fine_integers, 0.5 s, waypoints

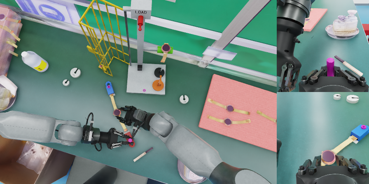R 390 -2 20, 4 69 -72, 100 -6 0, 37. L 280 -109 58, 15 -85 -50, -99 -17 -1, 17. Camera 295 -137 997, 23 7 -97, 28 -96 0
38958,-178,1996,-18376,-17270,-7327,3698,28036,-10935,5822,17437,-14733,10085,1669

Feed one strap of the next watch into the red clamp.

38968,-157,2016,-18371,-17255,-7347,0,27778,-9978,3790,17599,-14866,9862,0
